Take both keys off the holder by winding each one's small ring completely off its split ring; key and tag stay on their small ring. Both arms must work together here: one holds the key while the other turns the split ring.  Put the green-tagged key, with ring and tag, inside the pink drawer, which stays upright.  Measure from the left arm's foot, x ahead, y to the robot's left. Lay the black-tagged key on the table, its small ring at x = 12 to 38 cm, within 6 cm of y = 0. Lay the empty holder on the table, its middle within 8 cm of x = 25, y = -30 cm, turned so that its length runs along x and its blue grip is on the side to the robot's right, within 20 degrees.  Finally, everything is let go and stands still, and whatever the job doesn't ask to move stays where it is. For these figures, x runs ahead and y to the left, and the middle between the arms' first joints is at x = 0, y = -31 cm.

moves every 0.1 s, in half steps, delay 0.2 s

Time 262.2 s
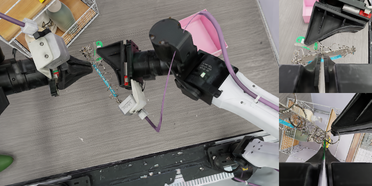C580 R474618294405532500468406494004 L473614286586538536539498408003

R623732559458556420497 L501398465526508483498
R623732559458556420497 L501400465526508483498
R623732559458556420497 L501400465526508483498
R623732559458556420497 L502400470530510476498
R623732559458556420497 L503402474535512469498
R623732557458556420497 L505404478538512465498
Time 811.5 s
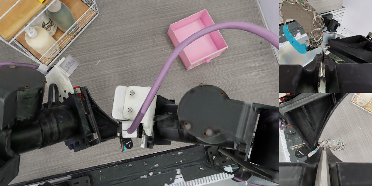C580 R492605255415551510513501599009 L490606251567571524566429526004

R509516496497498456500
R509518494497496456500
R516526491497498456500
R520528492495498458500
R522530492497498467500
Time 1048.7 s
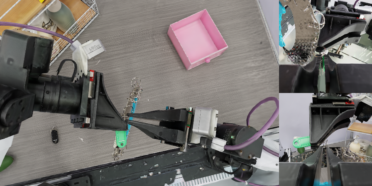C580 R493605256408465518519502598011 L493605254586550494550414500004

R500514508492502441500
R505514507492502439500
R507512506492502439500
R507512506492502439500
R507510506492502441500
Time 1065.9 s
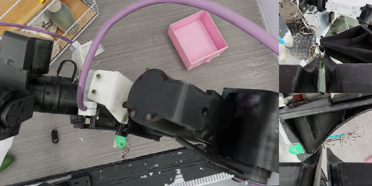C580 R492606258432572514524504597011 L493606254586551494551414500004

R498494498507496497500
R498494498507496497500
R498494498504496499500
R498496502
hold
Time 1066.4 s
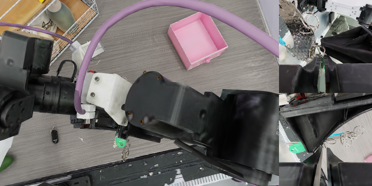C580 R493606257433573514523502597011 L493606254586551494551414500004

hold
hold
hold
hold
hold
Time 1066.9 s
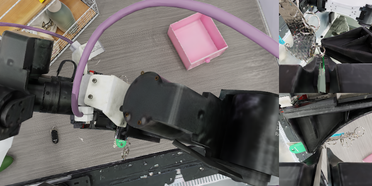C580 R493606257434573514522501598011 L493606254586551494551414500004

hold
hold
hold
hold
hold
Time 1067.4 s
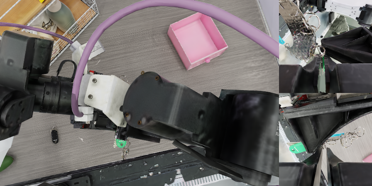C580 R493606257433573514522501598011 L493606253586551494551414500004

hold
hold
hold
hold
hold
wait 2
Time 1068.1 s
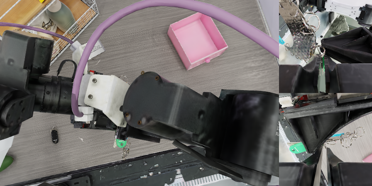C580 R493606257433573514522501598011 L493606254586551494551414500004

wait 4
R498502500502500500489
R498502500500500500489
R498504502500500500495
R498504502
R498504502
R498504500
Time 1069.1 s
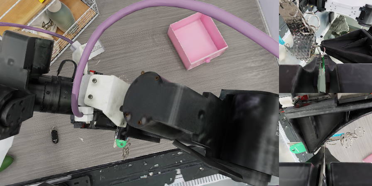C580 R493606257433573514522501598003 L493606254586551494551414500004

R498504502
R498504500
R498504502
R498504500
R498504502
R498504500
R498504502
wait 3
R498500500502500509497
R500500500505500517497
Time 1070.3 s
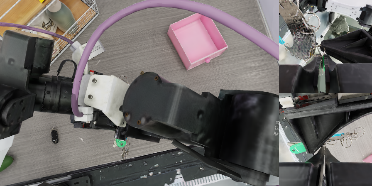C580 R492606257433573514522501598003 L493606254586551494551414501004

R500500500506500530497 L502496500
R502496498507500536498 L502492498
R502496498508500540497 L502492498
R503496496507498544497 L502492498
R503496495509498547497 L502492498
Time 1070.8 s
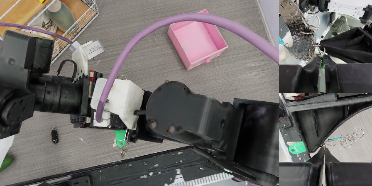C580 R492607257423561517522500598003 L493606254585552494552415501004

R503496495508498549497 L502494498
R501496494506500548497 L502494498
R501496496505500546497 L500496500
R501496496503500544497
R501496496503498542497
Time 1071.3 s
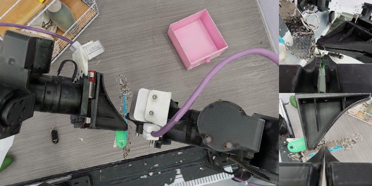C580 R493607257409535520521499598003 L493606254586551494552414501004

R501498496502498537497
R501498496501498533497
R499500496498498520497
R499500496496498511497
R499500496493498503497
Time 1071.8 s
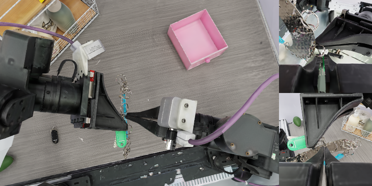C580 R493607257402506521521499598003 L493605254586551494551414500004

R499502496494498501497
R499502496494498499497
R499502496494498499497
R499502494
R499502496
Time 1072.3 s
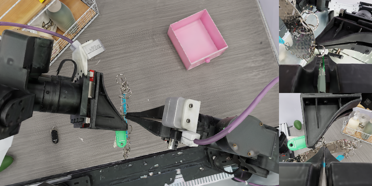C580 R493607258402502521521499598003 L493605254586551494551414500004

R501502496
hold
hold
R500502498500500498514
R500502500500500498508
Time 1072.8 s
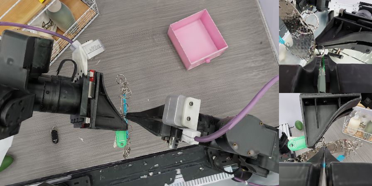C580 R493607257402502521521502598003 L493605254586551494551414500004

R500502500500500498506
L500506500
L498506500
R500494502 L498506500
R500494502 L498506502
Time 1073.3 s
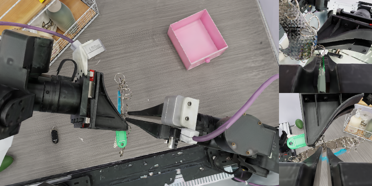C580 R493608257402504521521502598011 L493605254587550494550413500004

R500494502499500494500 L498506500
R498492502497500485500 L498506500
R498492502495498474500 L498506500
R498494502494498468500 L498506502
R500502500494496460500 L498506502
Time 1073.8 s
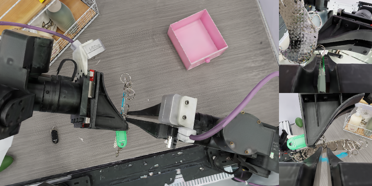C580 R492607257402508521521503598011 L493605254587550494550413500004

R502510498495496456500 L498506500
R504508501495494454500 L498506500
R504506499495494456500 L498506500
R504504499497494458500
R503502496496492460500
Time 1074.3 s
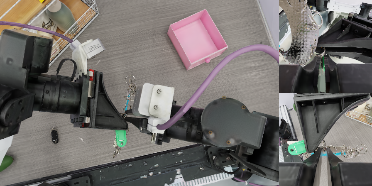C580 R491606258406530519521503598011 L493605254586550494550414500004

R504500499499494465500
R502498498498494469500
R502496498502494482500
R502494498504496491500
R500492498504496499500 L500498498
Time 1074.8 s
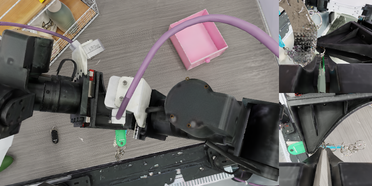C580 R492607258418556514519504598011 L493606254586551495551414500004

R500490498506496501500 L500496498
R498490500506496501500 L500496498
R498490500506496501500 L502496498
R498492500 L502496498
R498494498 L502496500
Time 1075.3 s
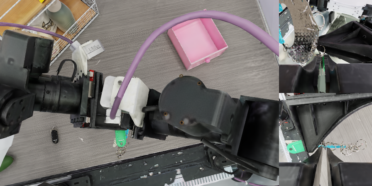C580 R492608258420558513518503598011 L493606254586551494551414501004

R496498497
hold
hold
hold
hold
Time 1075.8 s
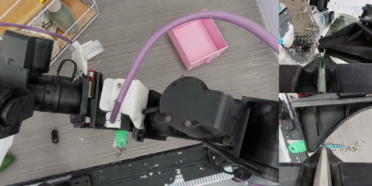C580 R492607257419557513516501599011 L493606254586551494551414501004

hold
hold
hold
hold
hold
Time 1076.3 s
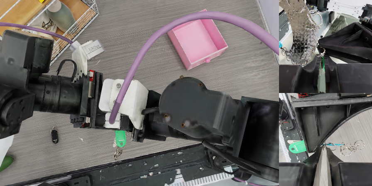C580 R492607257419558513516501599011 L493606254586551494551414501004

hold
hold
hold
hold
hold
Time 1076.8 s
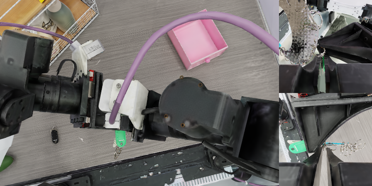C580 R492607257419558513516501599011 L493606254586551494551414501004

hold
hold
hold
hold
hold
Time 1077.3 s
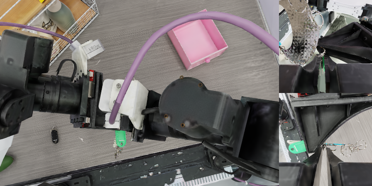C580 R492607257419558513516501599011 L493605254586551494551414500004

hold
hold
hold
hold
hold
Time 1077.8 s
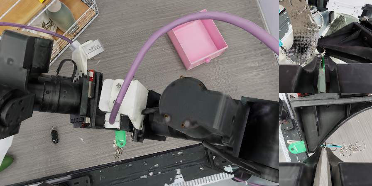C580 R492607257419558513516501599011 L493605254586551494551414500004

hold
hold
hold
hold
hold
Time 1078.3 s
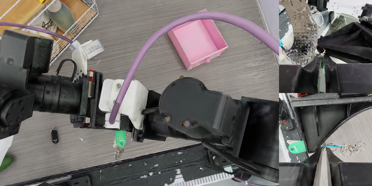C580 R492607257419558513516501599011 L493605254586551494551414500004

hold
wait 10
R500500500500500500489
R500500500500500500489
R500498500500500500495
hold
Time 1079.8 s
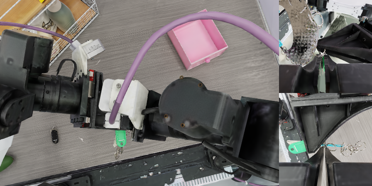C580 R492607257419558513516501599005 L493605254586551494551414500004

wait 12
R500500500500500508497
R500500500503500517497
R500500500504500528497
R502500502505500536497
R502500502505500542497
